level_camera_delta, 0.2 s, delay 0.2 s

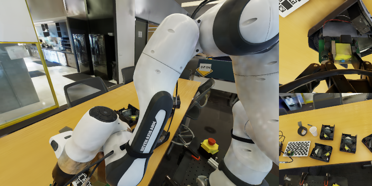R -266 460 188, -53 84 -16, 27 -1 -96, 35. Camera 603, 2 42 91, 100 -4 0

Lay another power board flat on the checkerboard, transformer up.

R523476545507491481466
